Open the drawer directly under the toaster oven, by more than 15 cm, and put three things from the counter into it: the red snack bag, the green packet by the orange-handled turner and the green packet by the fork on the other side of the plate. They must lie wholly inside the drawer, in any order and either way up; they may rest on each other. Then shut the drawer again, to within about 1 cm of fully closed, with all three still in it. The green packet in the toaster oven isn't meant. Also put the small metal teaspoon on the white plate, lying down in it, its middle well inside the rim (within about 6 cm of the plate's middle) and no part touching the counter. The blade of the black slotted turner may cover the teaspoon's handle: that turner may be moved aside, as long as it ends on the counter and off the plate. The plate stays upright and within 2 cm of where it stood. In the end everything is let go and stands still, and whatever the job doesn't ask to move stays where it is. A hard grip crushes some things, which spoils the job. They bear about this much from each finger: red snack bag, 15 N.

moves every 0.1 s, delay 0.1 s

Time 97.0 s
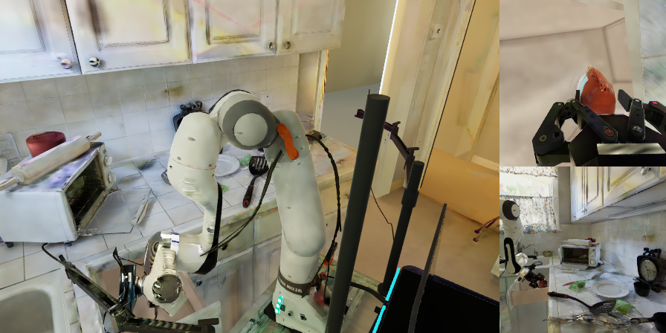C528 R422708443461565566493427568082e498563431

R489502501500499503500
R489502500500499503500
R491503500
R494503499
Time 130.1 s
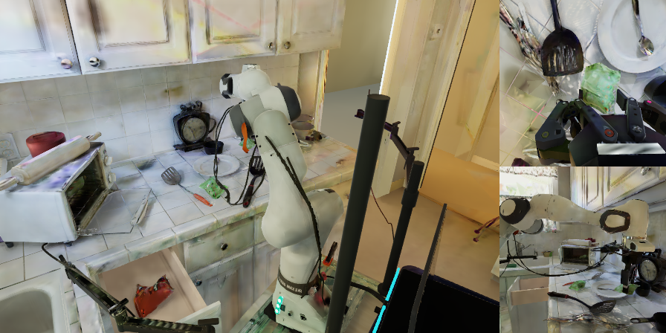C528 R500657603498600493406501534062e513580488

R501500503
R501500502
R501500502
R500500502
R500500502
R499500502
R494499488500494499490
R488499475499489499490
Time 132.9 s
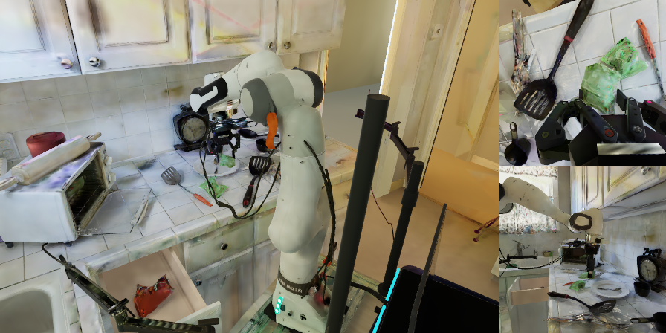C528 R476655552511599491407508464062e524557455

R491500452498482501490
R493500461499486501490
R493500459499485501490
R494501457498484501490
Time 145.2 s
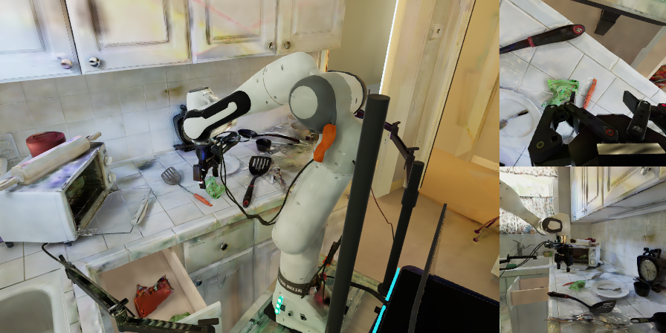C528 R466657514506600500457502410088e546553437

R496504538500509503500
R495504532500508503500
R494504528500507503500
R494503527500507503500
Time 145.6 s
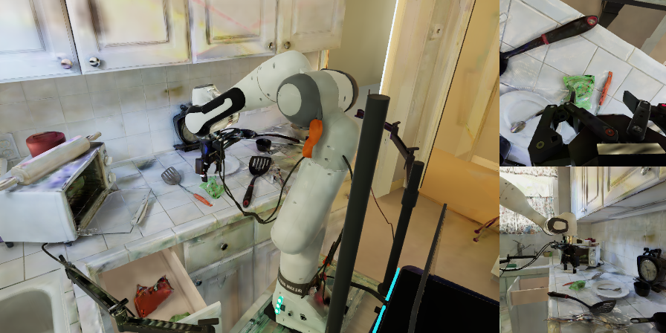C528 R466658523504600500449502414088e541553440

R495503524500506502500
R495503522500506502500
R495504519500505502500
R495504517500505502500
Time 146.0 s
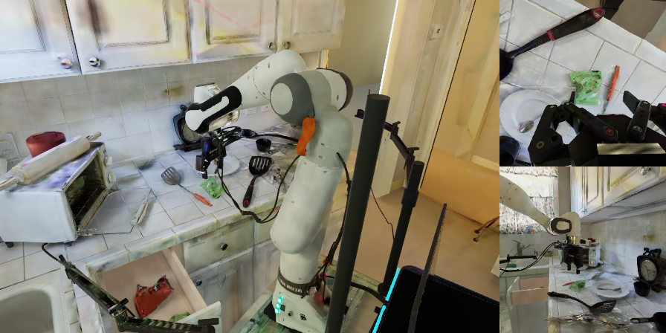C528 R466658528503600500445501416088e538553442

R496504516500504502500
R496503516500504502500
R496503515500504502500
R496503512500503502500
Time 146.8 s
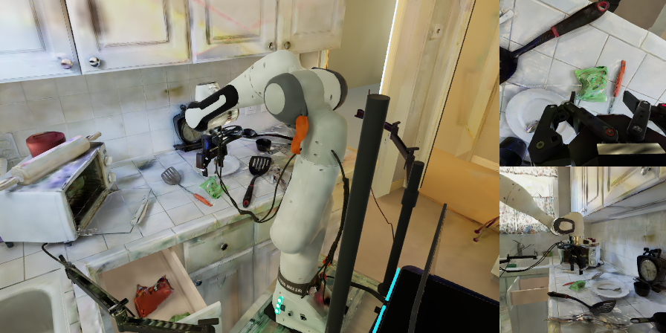C528 R466658532503600499442501418088e536553444

R496503506
R497502505
R497502503
R498501501
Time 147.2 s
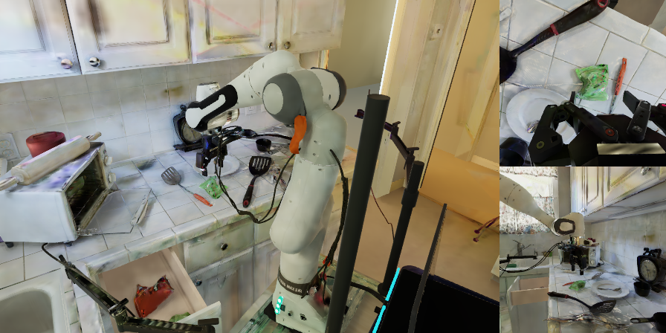C528 R466659534502600499441500420088e535553445

hold
hold
hold
hold
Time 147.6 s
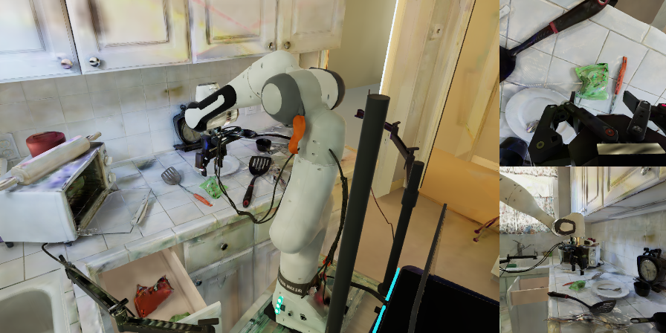C528 R465659534501600499441500419088e534553445

hold
hold
hold
hold
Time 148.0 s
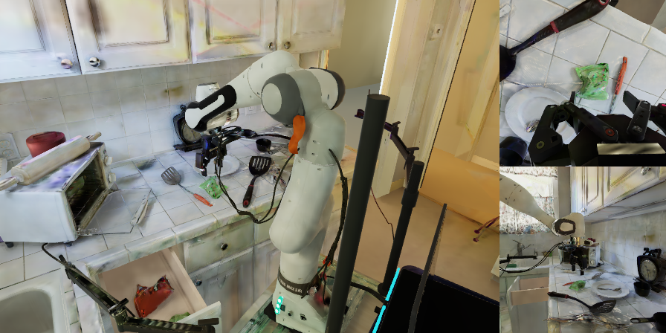C528 R465659534501600499441500419088e534553446

R500514501500501500500
R500527502500502500500
R501532502
R502537500
R502534499
R502529499
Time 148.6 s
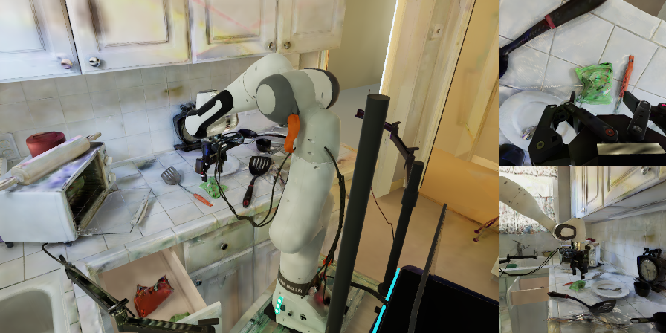C528 R465668535501600499440500420088e531554448

R502520498
R502516498
R502514498
R502514498
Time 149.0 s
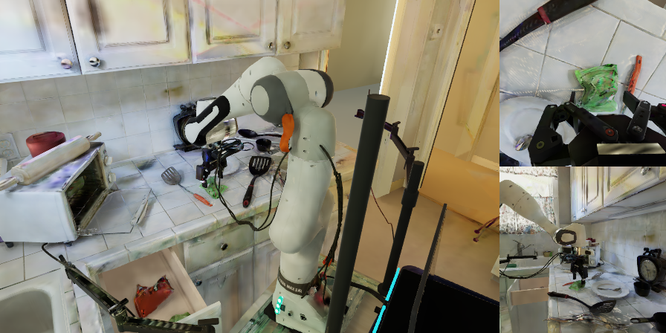C528 R465673535502600499440500420088e528555449

R503514498
R503514498
R503514497
R502513497
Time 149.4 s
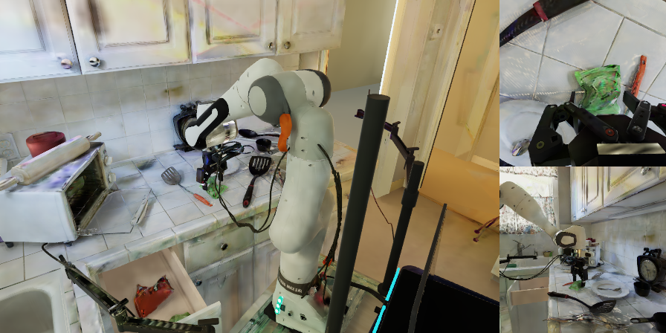C528 R465677535502600499440500420088e527555450

R502510497
R502507497
R502505497
R502503497
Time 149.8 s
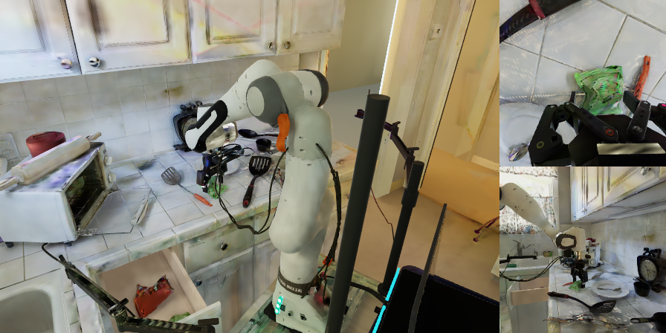C528 R465679535502600499440500420088e526555451

R502502498
R502501498
hold
hold
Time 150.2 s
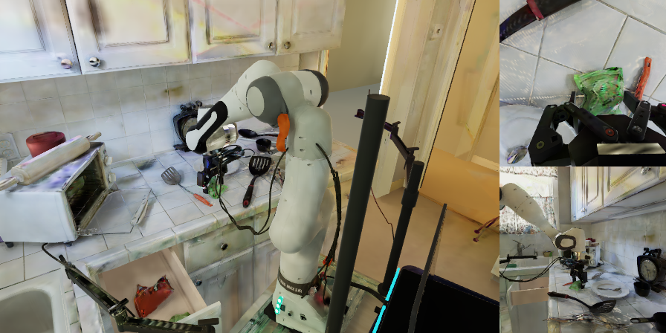C528 R465679535502600499440500420088e526555451

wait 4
R499498499
R499498499
hold
hold
hold
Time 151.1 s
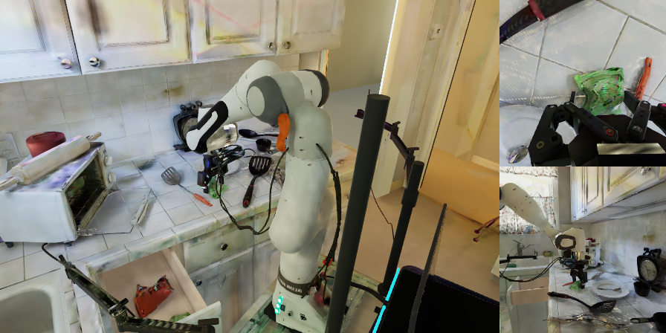C528 R465679535501600500440500420088e526555451

hold
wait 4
R500500500500501500460
R500500500500501500460
R500500500500500500460
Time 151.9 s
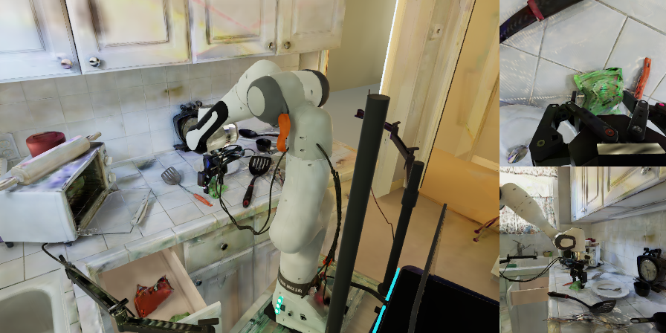C528 R465679535501600499440500420074e526555451

R500500500500500500460
R501502499500500500460
R500501500500500500460
R500501500500500500460
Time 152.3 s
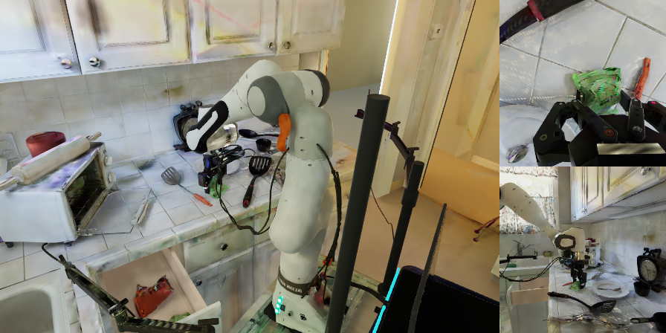C528 R465679534501600499440500420070e527555450

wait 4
R500479500
R500458500
R497440491500498500490
R495430483500496499490
R497445485501496498490
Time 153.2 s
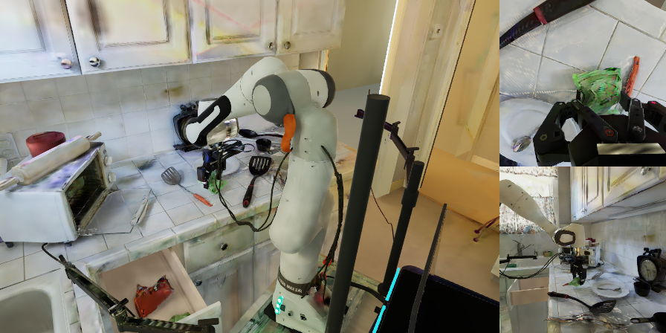C528 R464668532499600498442498419070e531554447

R501465490501498497490
R504484497502500496490
R505495502501501496490
R505498503501501495490
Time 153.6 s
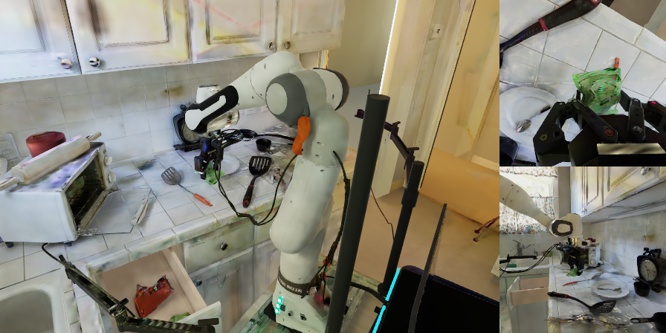C528 R463660529497600498444497417070e537553443

R505498503501501495490
R503498503501501496490
R501497503
R500497504
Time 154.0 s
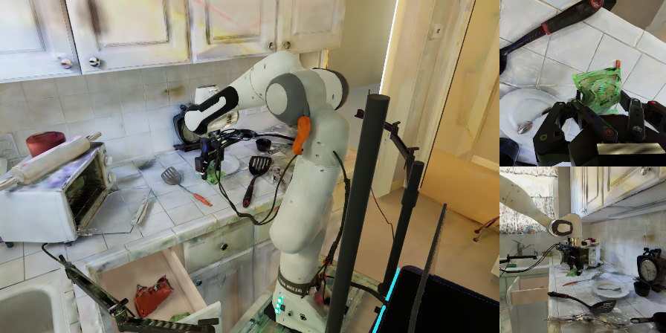C528 R464660529501600499444500417070e537553443

R500498504
R500499504
R500501503
R500502502
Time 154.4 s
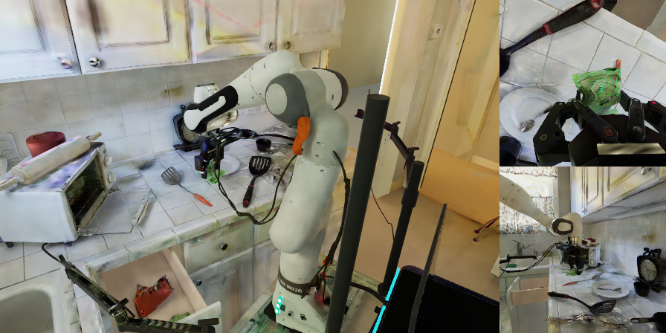C528 R464659530501600499443500418070e536553443

hold
hold
hold
hold
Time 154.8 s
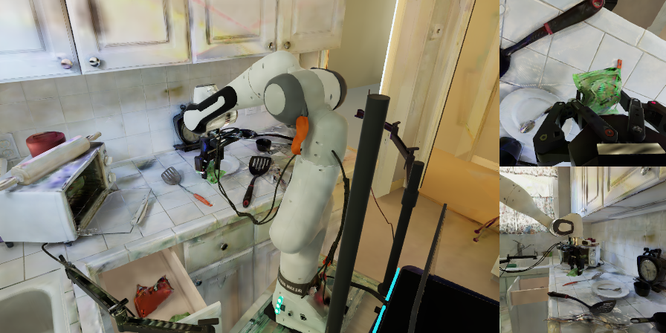C528 R464659530502600499443500418070e536553444

hold
R496499485500496501490
R491499470500492501490
R489499459500489501490
R489500450500487501490
R491501445500486501490
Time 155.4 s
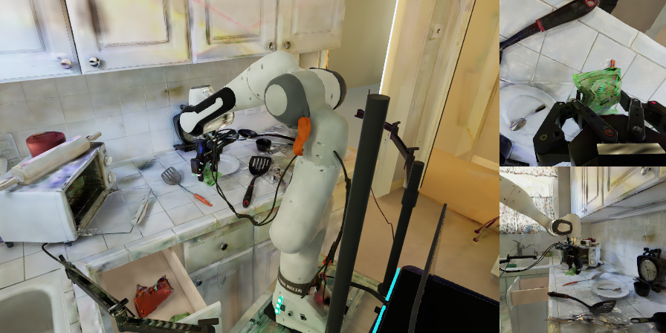C528 R459660523502600499449501414070e536553442

R493501445500486501490
R494502445500486502490
R494503445500486502490
R494503447500486502490
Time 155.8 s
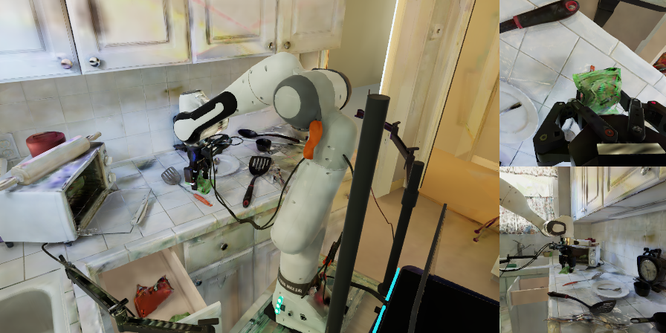C528 R455661509503600499460500409070e540552438

R493503447501485503490
R492503448501485503490
R492503449501485503490
R491504449501485503490
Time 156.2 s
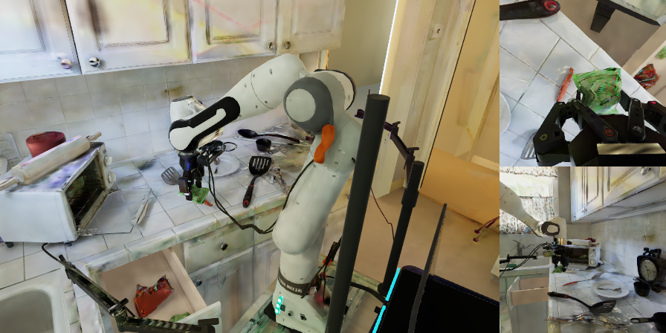C528 R452662494505600499472500404070e544552435

R490504449500485504490
R490505450500485504490
R489505450499486505490
R488505449499486505490
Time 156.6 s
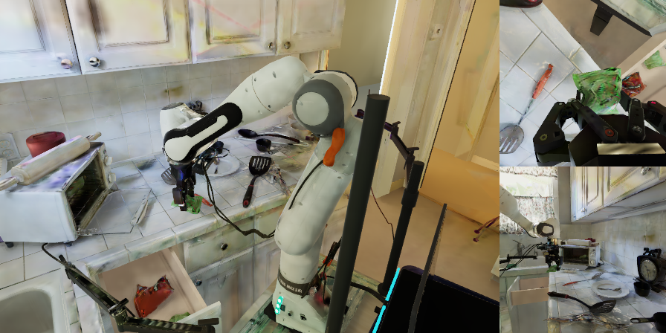C528 R448663481506600501485502401070e546552433

R488504449498486505490
R488504447498486505490
R487504447498486505490
R488505448498486505490
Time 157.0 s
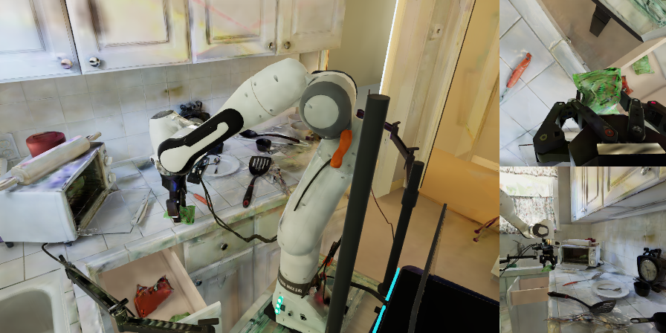C528 R445664467506600502498502400070e547553431

R488505447497486505490
R488505447497486505490
R488505449497487504490
R487505449497487504490
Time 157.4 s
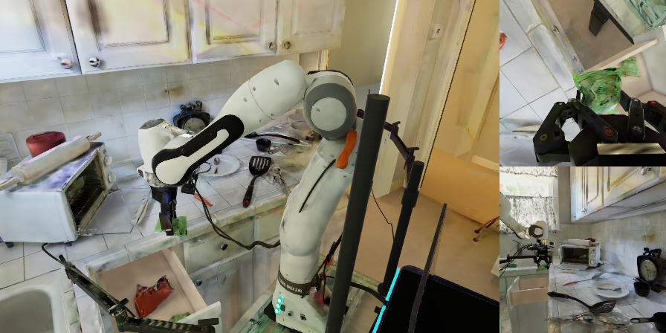C528 R441665453505600502511502401070e547553431

R487506449497486504490
R486507450496486504490
R485508449496486503490
R484508449496487503490
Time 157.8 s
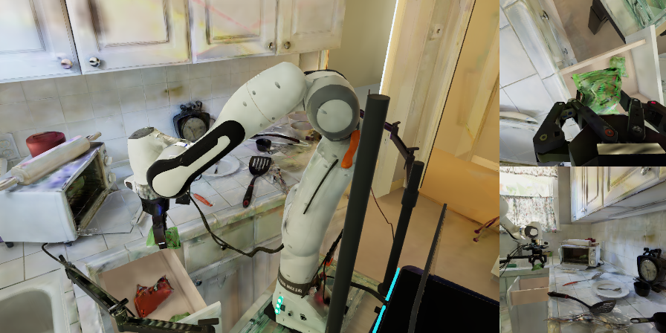C528 R438666439504600503523502403070e545552430

R483507450496487502490
R482508450496487502490
R481510450496487502490
R481511451496487502490
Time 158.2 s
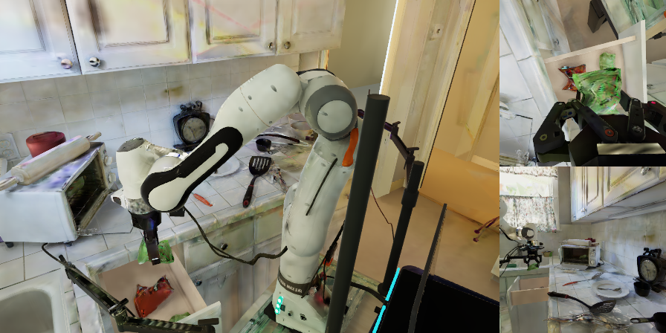C528 R434668424503600503536502407070e540552429

R481518452496487502490
R482523454496488502490
R483527457496489501490
R485535463496490501490
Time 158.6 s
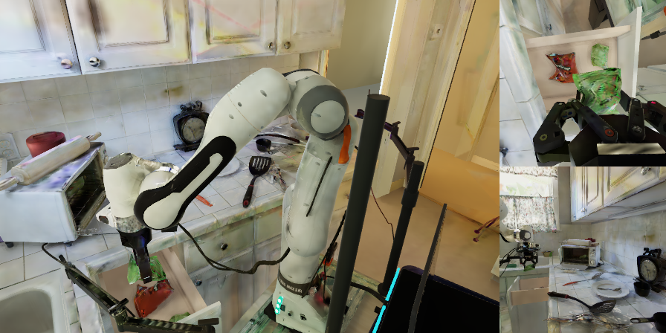C528 R431673413502600503546501411070e534553429

R487540469497492501490
R488543474497493501490
R491546481498494501490
R492548487499495502490
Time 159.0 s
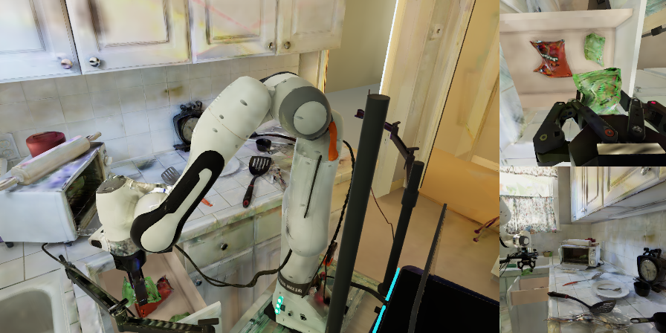C528 R429685405503600501551499414070e523554428

R493548492499497502490
R495550495
R498551496
R499550498
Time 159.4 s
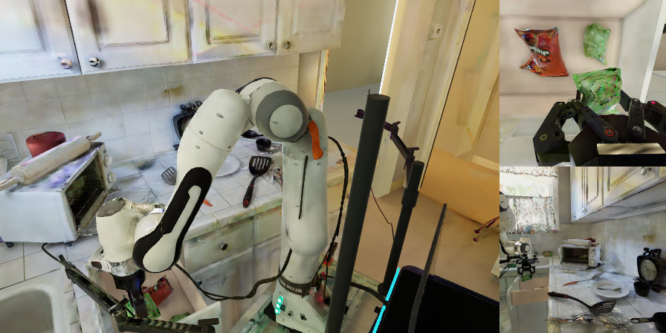C528 R427699402503600500554498416070e511557428

R500549500
R500545502
R499539502
R499532501
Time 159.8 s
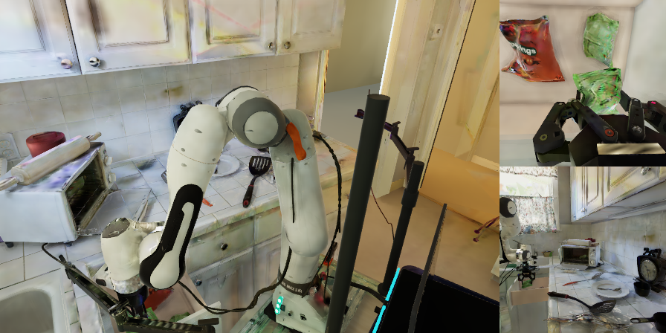C528 R428712402503600500554498416070e501562429

R498525500
R497519499
R497515499
R497513500
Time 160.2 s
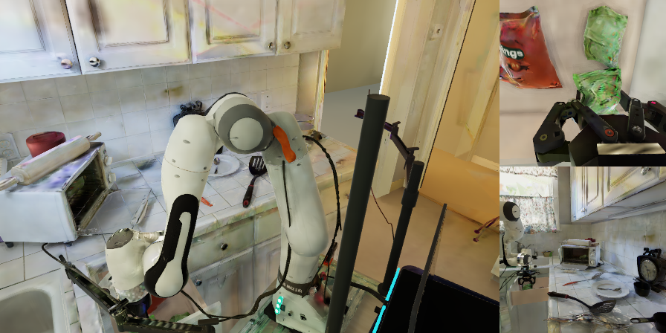C528 R428720402504600499554497416070e495565429

R497512500
R497511500
R497508500
R497507500
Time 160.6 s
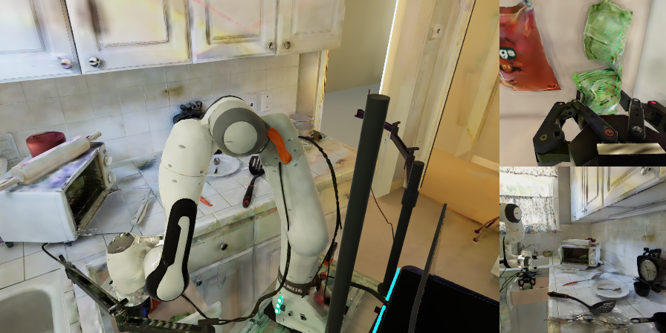C528 R428722402504600499554497416070e493567429

R497506501
R498505501
R498505501
R498504501501500502514
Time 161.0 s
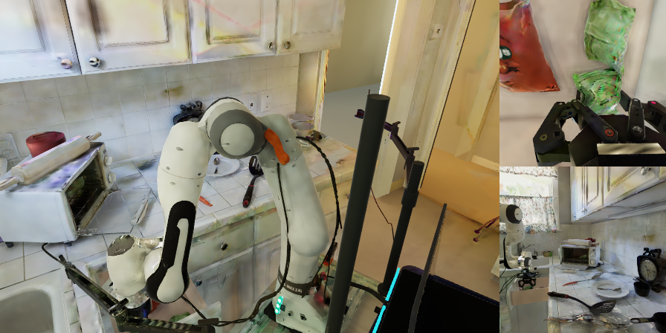C528 R428724402504600499554497416070e491568429

R498503501501500502513
R498502501501501502513
R498501501501501503506
R498501501
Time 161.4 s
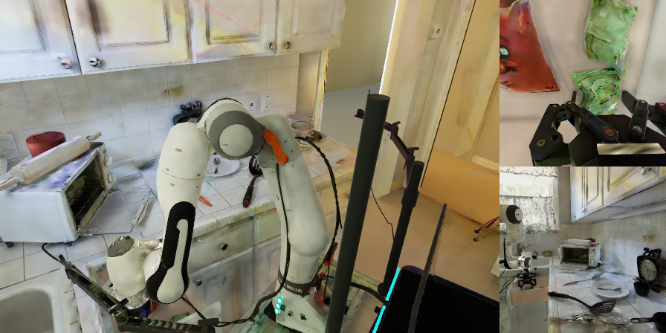C528 R427724402503600499554498416083e491568428

hold
hold
R503500501
R503500501
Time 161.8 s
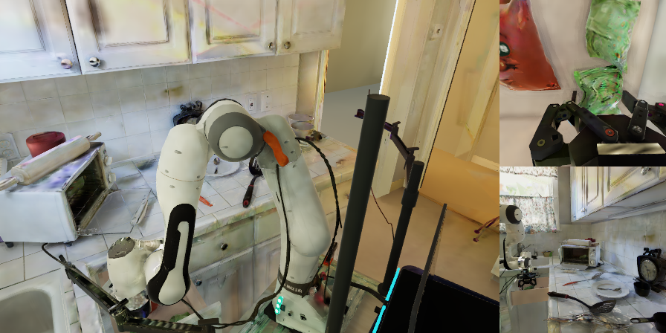C528 R427724402501600500554499416083e491568427

R503499501
R502499501
R501498501
R501498501
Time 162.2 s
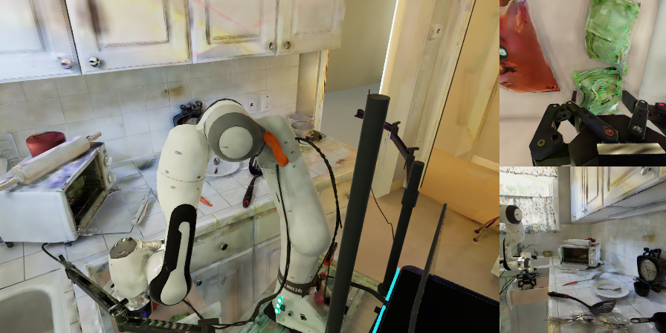C528 R427725402501600500554500416083e491568427

R500498501
R500498501
R500498501
R500498501
R500498501
R500498501
R501498501
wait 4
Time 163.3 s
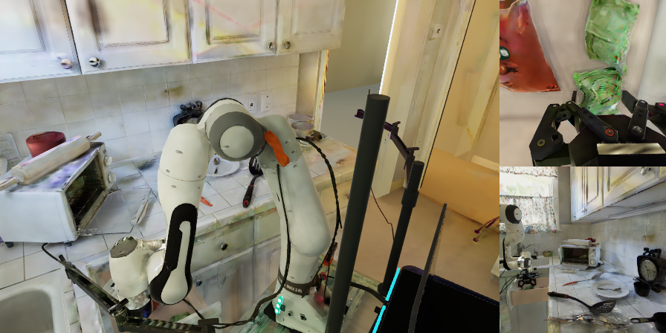C528 R427724402501600500554500416083e492567427

hold
R499478500
R499456500
R500436500501500500460
R503423499503499500460
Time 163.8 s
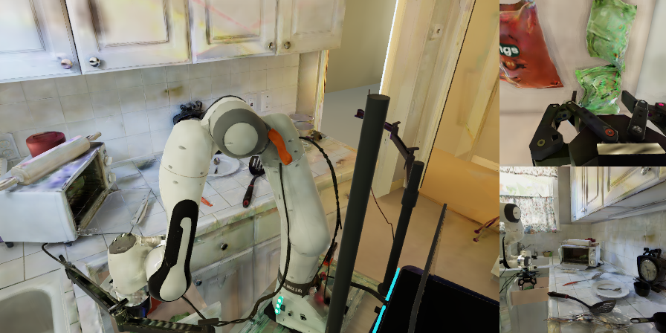C528 R425717403500600501553501415080e498564428

R508419498506499502460
R512419496509498504460
R524437487510499505460
R533454479511500506460
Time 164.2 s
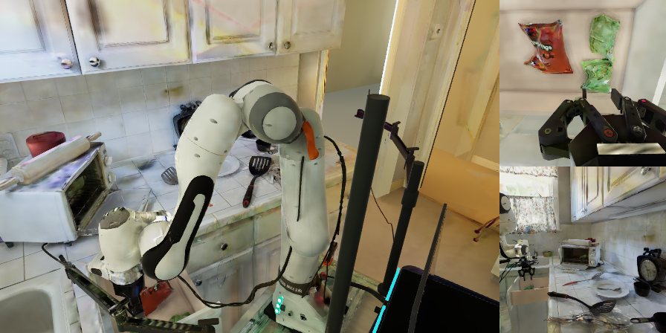C528 R425694403495600508554510416041e515556427

R538470475511500506460
R542483472510500505469
R542490472509500504479
R541494472509500504488
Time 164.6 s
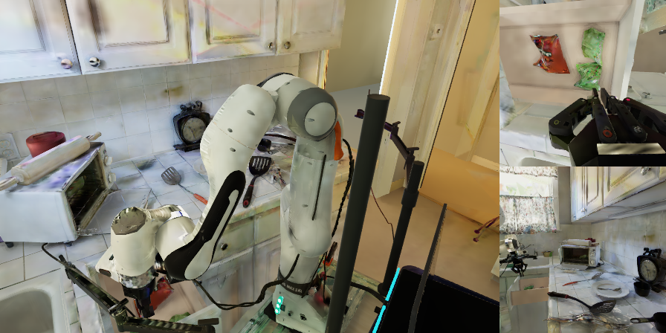C528 R436687395489598518553521418002e529553425

R541495471509500505500
R540495470509500505500
R540494469509500505500
R538500470509500506500
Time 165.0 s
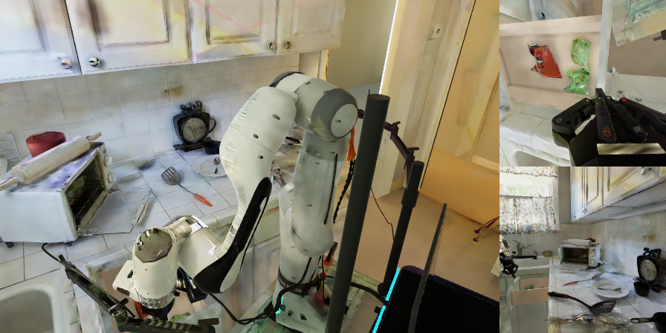C528 R450687385483595528551532420000e536553423

R536506470510500506500
R534512472510500506500
R526524477509500505500
R518536480508500504500
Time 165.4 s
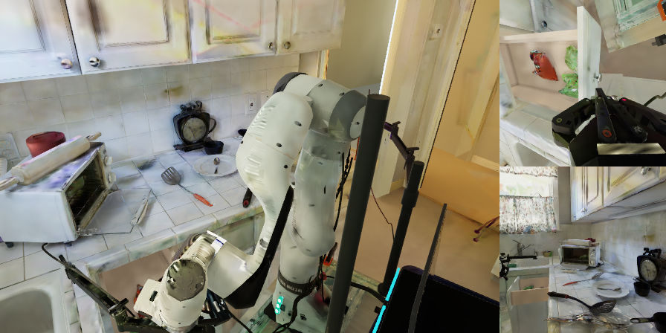C528 R459689380476590536548544424000e537553421

R512545482507501502500
R508552484506501501500
R504555483506501500500
R501556481505502500500
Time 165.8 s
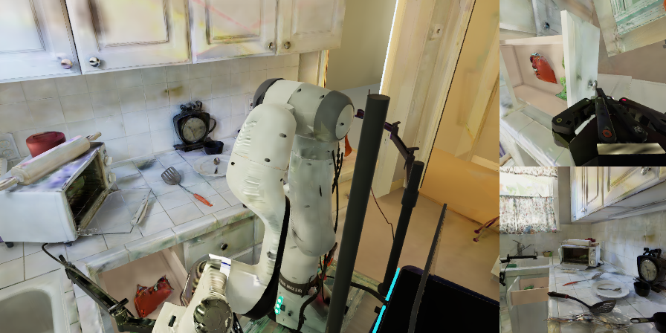C528 R462701381469585544546553429000e524555418

R494551490504502499500
R487547500504502499500
R488533501503502498500
R486522505
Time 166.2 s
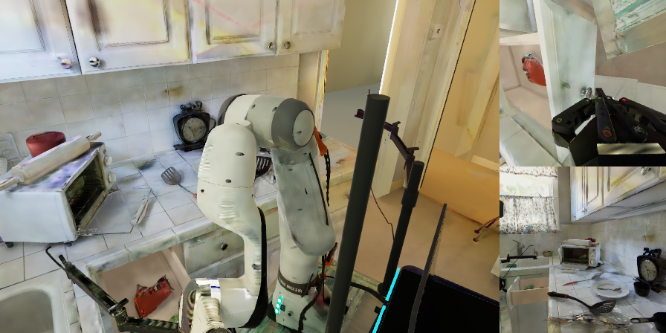C528 R460713383469582548544557431000e508560415

R485512506
R481506513
R476504523
R471504533
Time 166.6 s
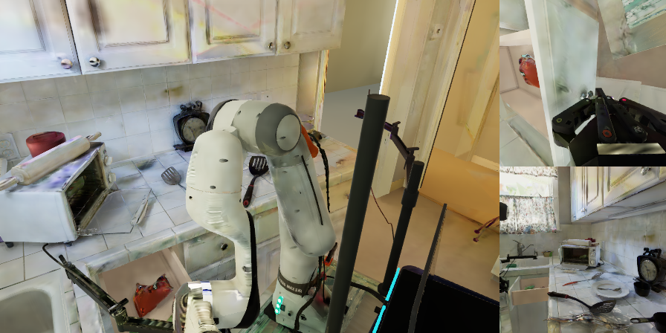C528 R455715388469582549544558431000e503562416

R469503540
R470502540
R471501541
R472500541
